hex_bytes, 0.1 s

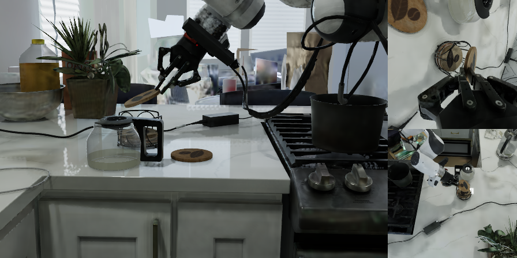R -82 146 1178, -61 79 -5, -78 -61 -11, 10. Camera 295, 0 21 98, 100 -1 0

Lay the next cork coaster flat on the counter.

7F46FC73A79E816812FE9
